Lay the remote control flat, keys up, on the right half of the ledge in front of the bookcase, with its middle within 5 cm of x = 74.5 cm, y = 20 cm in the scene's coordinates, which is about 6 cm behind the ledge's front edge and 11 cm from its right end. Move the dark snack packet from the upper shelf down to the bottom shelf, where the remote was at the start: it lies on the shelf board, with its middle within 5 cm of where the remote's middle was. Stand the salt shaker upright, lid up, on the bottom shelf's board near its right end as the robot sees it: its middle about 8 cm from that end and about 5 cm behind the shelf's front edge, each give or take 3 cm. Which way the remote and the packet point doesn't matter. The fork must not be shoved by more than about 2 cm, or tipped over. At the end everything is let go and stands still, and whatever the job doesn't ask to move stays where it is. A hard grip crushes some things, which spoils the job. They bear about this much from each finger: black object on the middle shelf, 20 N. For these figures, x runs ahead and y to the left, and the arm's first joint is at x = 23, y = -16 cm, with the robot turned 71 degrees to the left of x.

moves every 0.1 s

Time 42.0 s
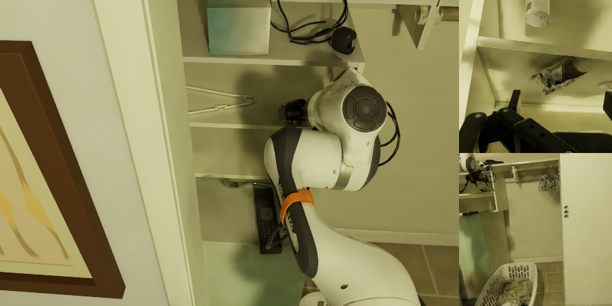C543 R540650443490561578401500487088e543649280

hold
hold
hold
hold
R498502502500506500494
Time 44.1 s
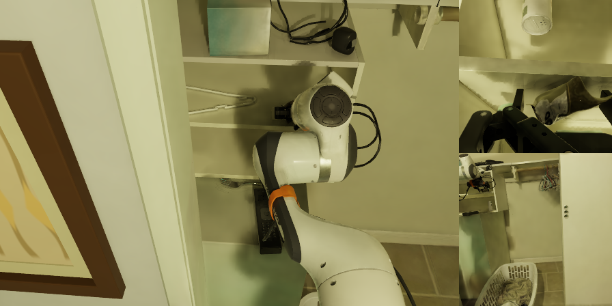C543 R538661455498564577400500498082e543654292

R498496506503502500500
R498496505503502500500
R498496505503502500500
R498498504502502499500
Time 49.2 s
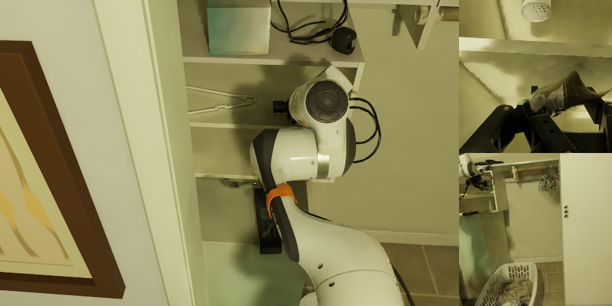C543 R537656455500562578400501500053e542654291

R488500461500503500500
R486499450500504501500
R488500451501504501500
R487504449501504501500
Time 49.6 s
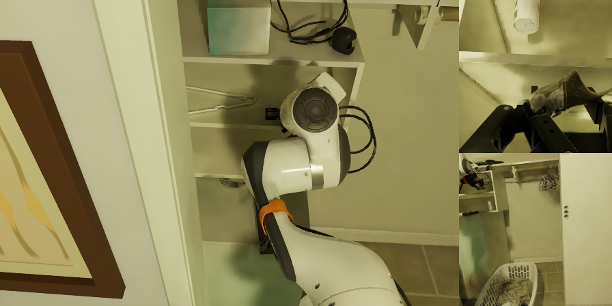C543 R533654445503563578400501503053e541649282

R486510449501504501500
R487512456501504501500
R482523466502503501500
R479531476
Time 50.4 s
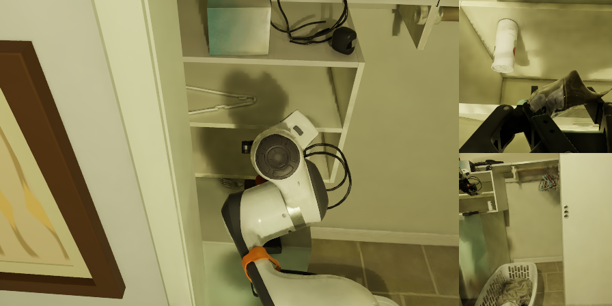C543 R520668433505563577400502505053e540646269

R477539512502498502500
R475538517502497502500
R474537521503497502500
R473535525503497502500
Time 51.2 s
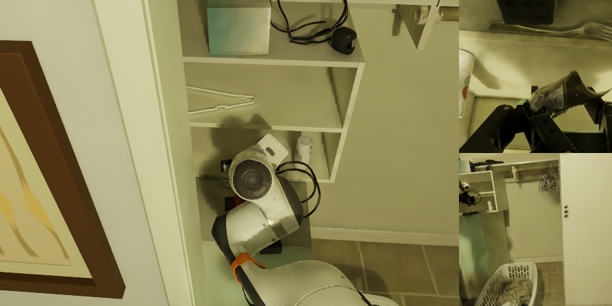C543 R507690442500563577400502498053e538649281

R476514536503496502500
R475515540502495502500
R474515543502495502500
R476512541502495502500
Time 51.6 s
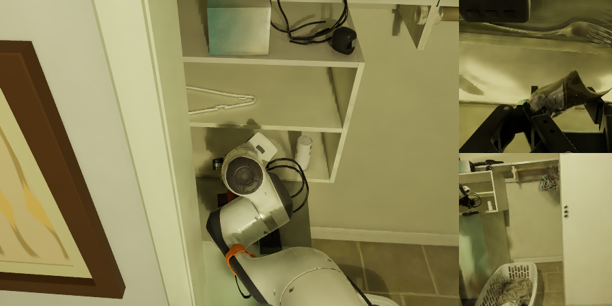C543 R501696449497564577400501495053e537653289

R477511541503494501500
R479510538503494501500
R481508535503495501500
R484506530502495501500
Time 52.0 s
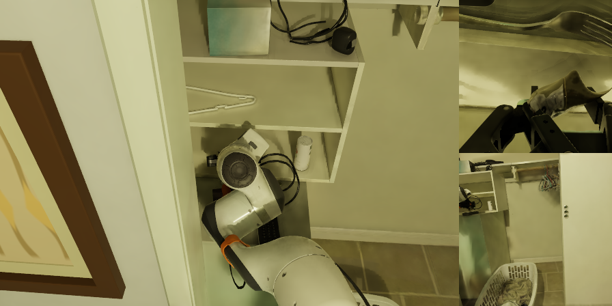C543 R496701458493564577400501491053e536658298

R487505527502496501500
R489504523502496501500
R492504520502497501500
R493502516502498501500
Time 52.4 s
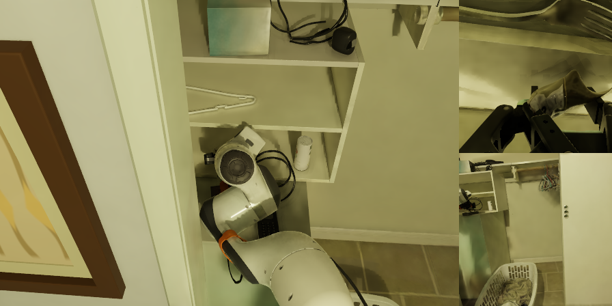C543 R493703463492563577401501489053e535662303

R494503514
R495503513
R495504513
R496504513
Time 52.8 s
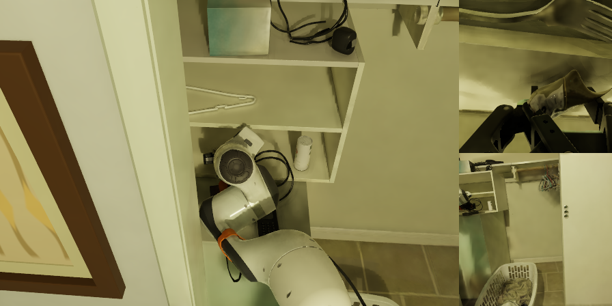C543 R493704464491563577401500489053e535663305

R497502512
R498500510
R498500509
R498500508
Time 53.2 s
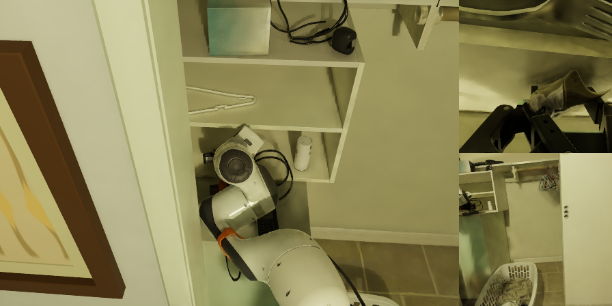C543 R492705465491563577401500489053e534664306

R498500507
R498500507
R499500506
R499500505
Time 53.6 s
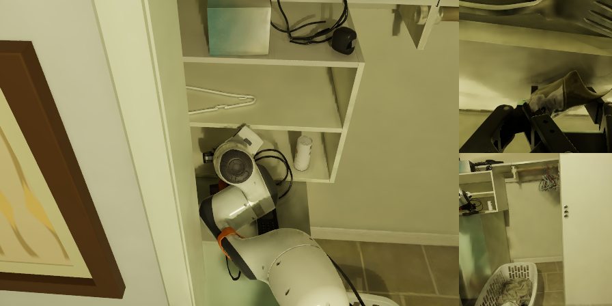C543 R492705466491562578401500488053e534665307

R500500503
hold
hold
hold
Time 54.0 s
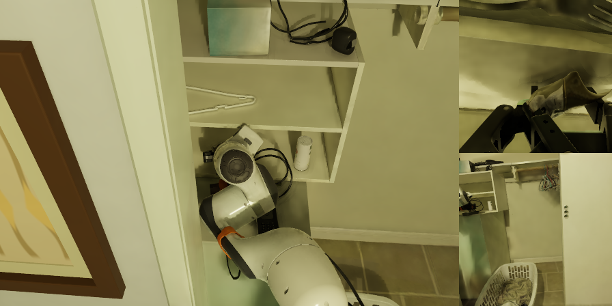C543 R492705467490562578401500487053e534665307

hold
R500500499499500500529
R500500499499500500529
R500500499499500500527
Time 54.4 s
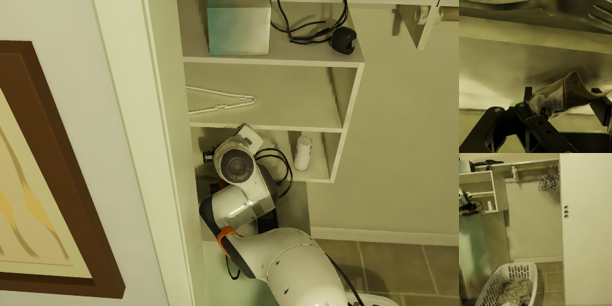C543 R492705467490562578401500487070e534665307

R500500499499500500517
R500500499500500500508
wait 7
R502493490
R503486481
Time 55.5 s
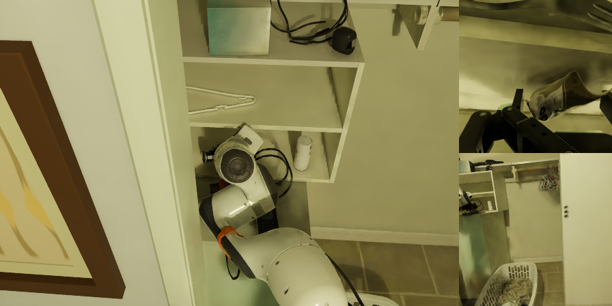C543 R492705467490562578401500487083e534665307

R506478470
R510474461
R519472453
R527473448
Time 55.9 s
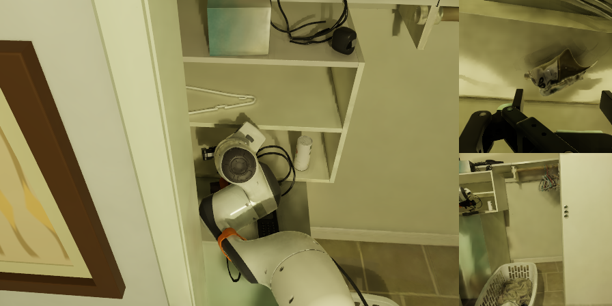C543 R493696461489560579401500487083e535660300

R531478450
R531485454
R526491460
R521495466
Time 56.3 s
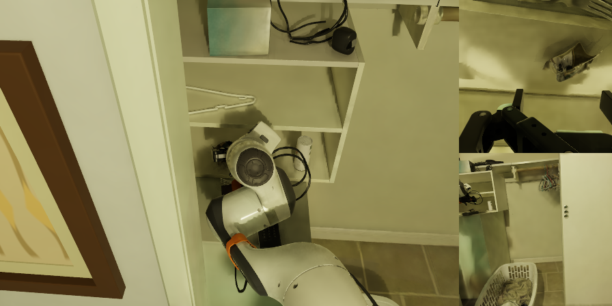C543 R501689451490561579401500487083e538653290

R516498473
R513499477
R511499481
R510499483
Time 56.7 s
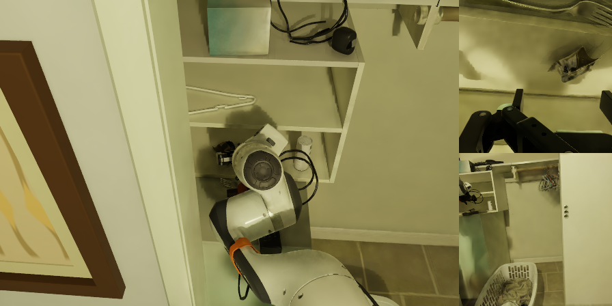C543 R504687447490562578401500487083e539651285

R510498484
R510498484
R510497484
R509498485
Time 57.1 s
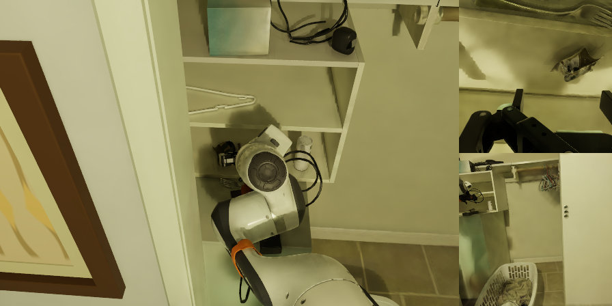C543 R506686445490562578401500487083e539650283

R507499488
R505500490
R504501491
R503502492
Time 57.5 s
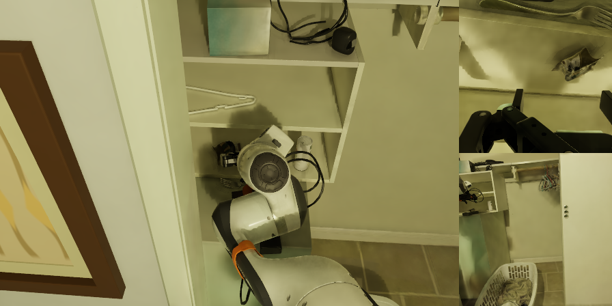C543 R506686444490562578401500487083e539649281

R504502492
R503501493
R502500495
R501499497
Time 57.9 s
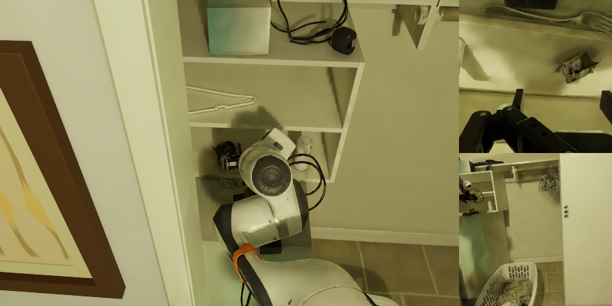C543 R507686442490562578401500487083e539648280

hold
hold
hold
R500500502
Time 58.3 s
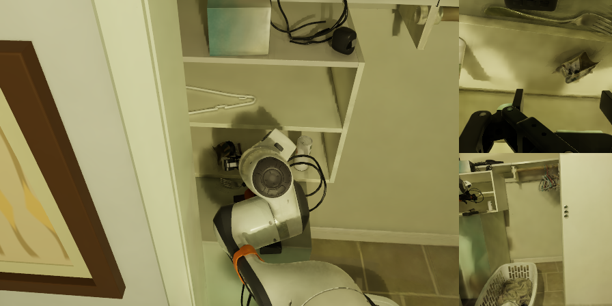C543 R507686442490562578401500487083e539648279

R500500502
R500500502
R499500502
R499500502
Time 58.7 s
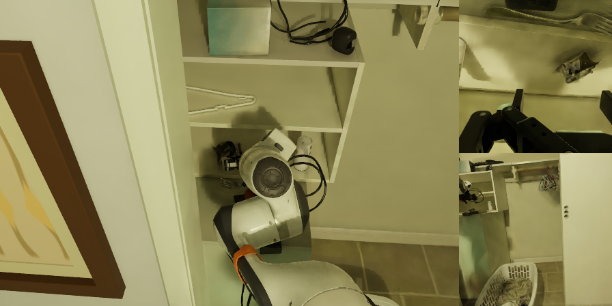C543 R507686442490562578401500487083e539648279

R499500502
R499500502
R499500502
R499500502
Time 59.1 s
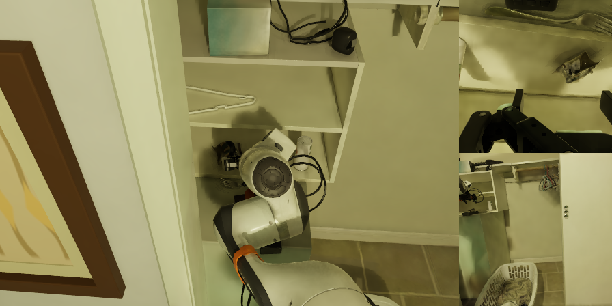C543 R507686442490562578401500487083e539648279

R499500502
R499500502
R499500502
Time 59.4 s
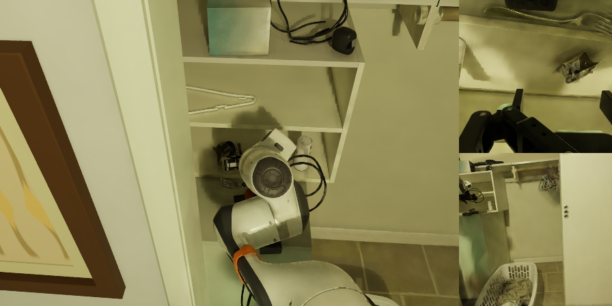C543 R507686442490562578401500487083e539648279

R499500502
R499500502
R500499502
R500499502
done
